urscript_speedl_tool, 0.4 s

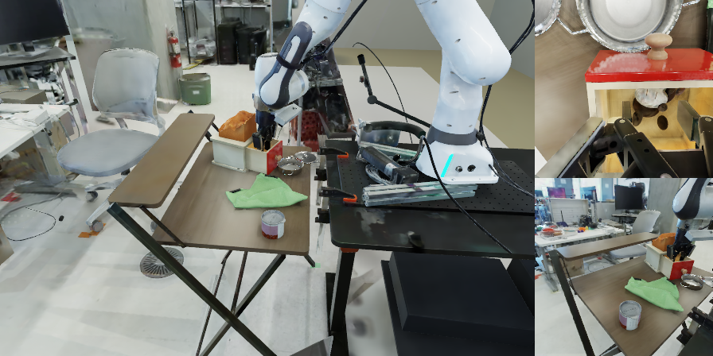R -12 605 1158, -5 100 3, -47 0 -88, 50. Camera 675, 0 53 85, 100 0 0

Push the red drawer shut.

speedl(in_tool([0.104, 0.000, -0.116, -0.01, -0.34, 0.00]), a=5)
rq_move(226)
